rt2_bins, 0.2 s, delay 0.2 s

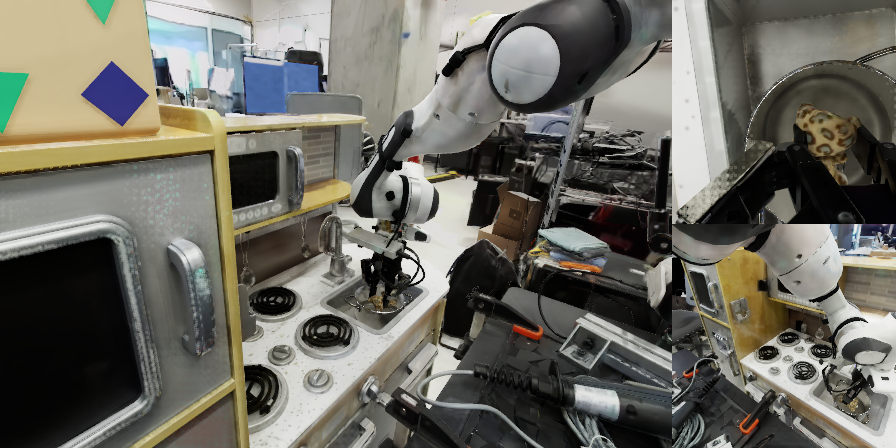R 624 -233 60, -1 22 -98, 100 -5 -2, 39. Camera 237 398 543, 61 -71 -36, -75 -66 5

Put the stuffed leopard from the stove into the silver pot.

0 128 128 123 128 128 128 254
